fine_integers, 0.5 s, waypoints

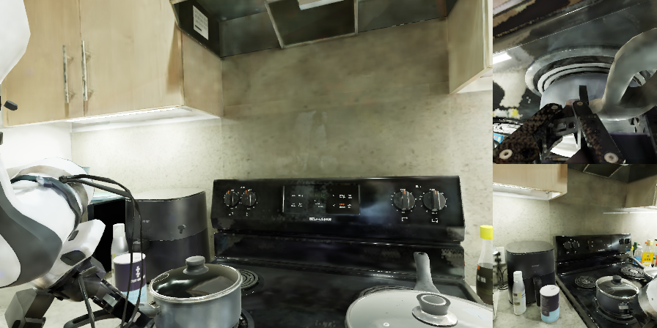R 429 123 125, 60 -29 -74, 42 91 -2, 37. Camera 13 -284 405, 92 39 -1, 39 -92 -4
42869,12343,12536,5070,23649,-2222,3744

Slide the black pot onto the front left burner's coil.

41873,12091,12049,5092,23542,-2184,6510
